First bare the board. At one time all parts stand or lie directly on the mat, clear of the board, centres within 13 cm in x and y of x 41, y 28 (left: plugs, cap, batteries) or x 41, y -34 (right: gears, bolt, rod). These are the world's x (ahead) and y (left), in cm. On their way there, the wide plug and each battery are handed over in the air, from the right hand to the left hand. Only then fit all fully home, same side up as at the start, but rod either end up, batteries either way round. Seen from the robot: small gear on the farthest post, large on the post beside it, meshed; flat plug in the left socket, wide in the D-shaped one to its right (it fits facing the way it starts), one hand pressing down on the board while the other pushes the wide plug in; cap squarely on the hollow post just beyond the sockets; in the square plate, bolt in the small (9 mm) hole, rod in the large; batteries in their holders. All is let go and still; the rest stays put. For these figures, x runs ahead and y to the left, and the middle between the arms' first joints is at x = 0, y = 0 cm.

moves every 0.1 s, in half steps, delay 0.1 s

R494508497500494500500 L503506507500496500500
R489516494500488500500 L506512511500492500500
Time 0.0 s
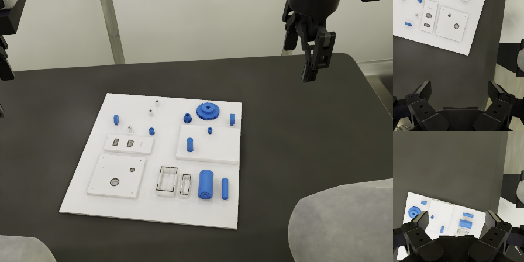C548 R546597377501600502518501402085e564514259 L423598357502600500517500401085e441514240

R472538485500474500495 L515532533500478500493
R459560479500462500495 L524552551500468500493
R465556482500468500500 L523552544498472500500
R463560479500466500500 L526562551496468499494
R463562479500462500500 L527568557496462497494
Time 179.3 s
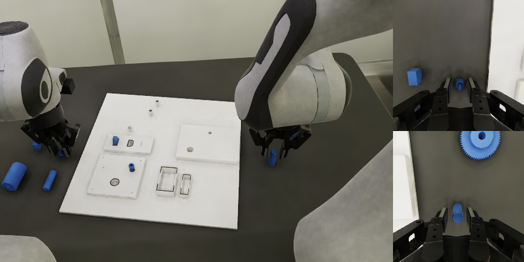C548 R546662380500600500599500489030e556508314 L419668386500600499599500489020e429517315

L500500500500500500485
L500500500500500500488
L500500500500500500488
L500482500500500500488
L500462500
L510426504
L519398507502500500490
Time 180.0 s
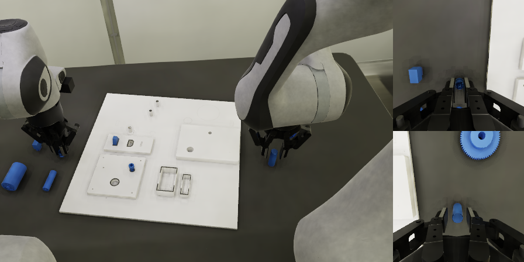C548 R546662380500600500599500489030e556508314 L419666386500600499599500489012e430516313

L544404516506500499490
L567420522508498499490
L583444522509496497490
L596470522507496497490
L597486525507496497490
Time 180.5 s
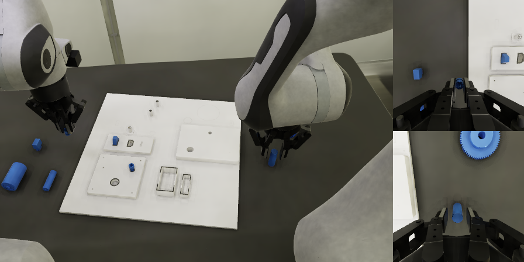C548 R546662380500600500599500489030e556508314 L428650390500600503599501488012e433511302

L599496527507496497490
L571500524507496497490
L570498532509496497490
L572496541511496496490
L583496549511496496490
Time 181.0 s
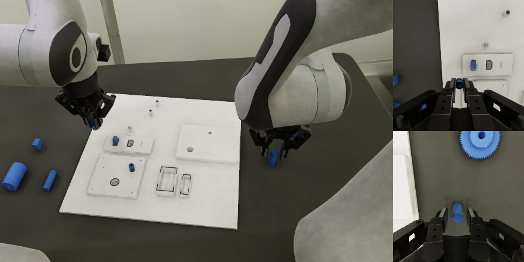C548 R546662380500600500599500489030e556508314 L443648392501600506599500488012e437510301

L568500542509496497490
L563518545509496497490
L558538551509496497490
L543542546507496497490
L531550544
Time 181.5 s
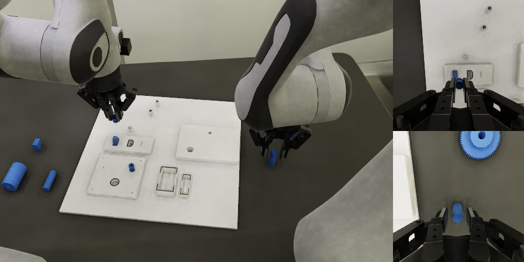C548 R546662380500600500599500489030e556508314 L454647396501599510599500488012e439511302

L521552542
L515552541
L513552541
L511550540
L509548540
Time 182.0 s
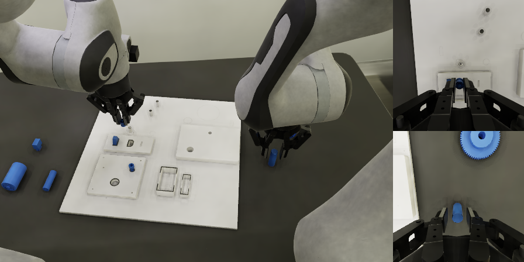C548 R546662380500600500599500489030e556508314 L457654398501599510599500488012e440514309

L508542536
L508538534
L509536532
L509528530
L507526528
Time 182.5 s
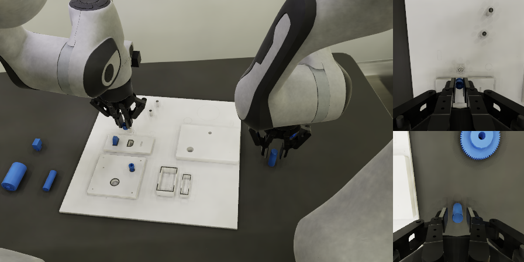C548 R546662380500600500599500489030e556508314 L457659400501599510599500488012e440516314

L508524526
L508524524
L508526524
L508526524
L506526523
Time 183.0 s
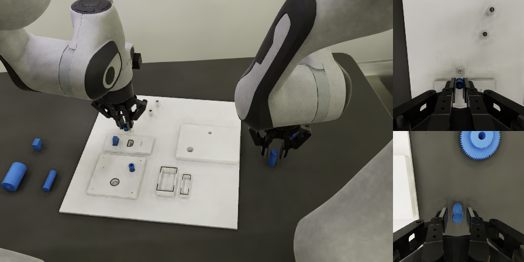C548 R546662380500600500599500489030e556508314 L457660401501599510599500488012e440517315

L506524523
L506520523
L506518523
L508516524
L507516519
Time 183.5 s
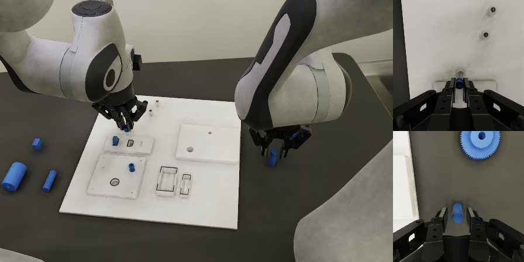C548 R546662380500600500599500489030e556508314 L457661401502599511599500489012e440518317

L504512513
L503508509
L501506504
L500506500
L498506498
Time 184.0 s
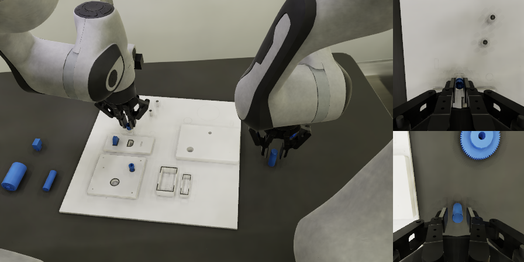C548 R546662380500600500599500489030e556508314 L458663404502599512599499490012e440519319

L499506496
L499502494
L499498494
L499498494
L499500496491500503490
L500502500485500504490
L500504500481500503490
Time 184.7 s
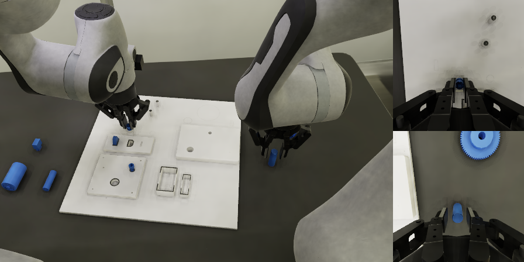C548 R546662380500600500599500489030e556508314 L458663404502599511599499490012e440520320

L500506500479500503490
L500506500479500503490
L500508500479500503490
L500508500484500501490
L500508500490500500490
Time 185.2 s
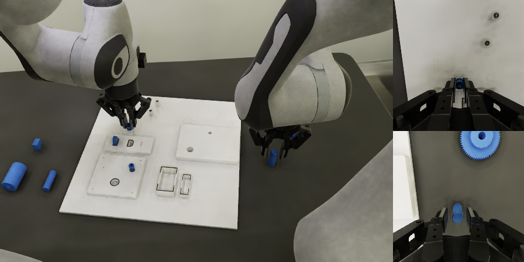C548 R546662380500600500599500489030e556508314 L458664405499600502599501489012e441521321

L500508498492500499490
L500506498
L500500500500500500490
hold
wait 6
R502500500500500500470 L500500500500500500514
